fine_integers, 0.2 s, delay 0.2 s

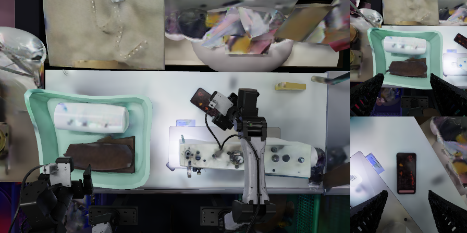R 463 -198 116, 21 26 -94, 82 -58 2, 83. L 275 289 316, 49 2 -87, 0 -100 -2, 94. Camera 462 -12 1098, -3 -1 -100, 1 -100 1
46307,-19814,11643,-26320,-13725,-4627,8298,27476,28907,31635,-30144,68,-7963,9400

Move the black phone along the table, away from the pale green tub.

46849,-17932,5156,-26182,-13708,-3552,9398,27472,28902,31641,-30145,68,-7966,9400
